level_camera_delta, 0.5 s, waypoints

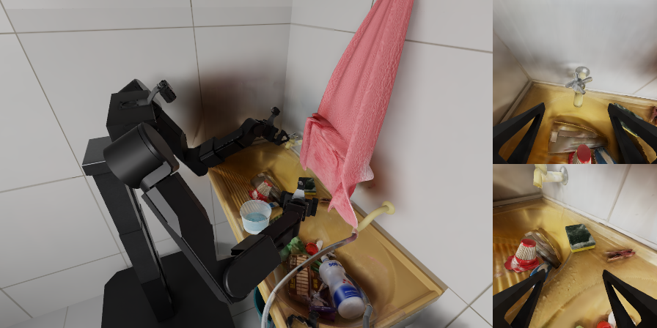R 216 658 716, 33 40 86, 94 -1 -35, 91. L 156 506 977, 76 46 46, 52 0 -85, 96. Camera 702, 0 56 83, 100 0 0

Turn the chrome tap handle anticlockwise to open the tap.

R500500500500500500501 L484505494501504497502
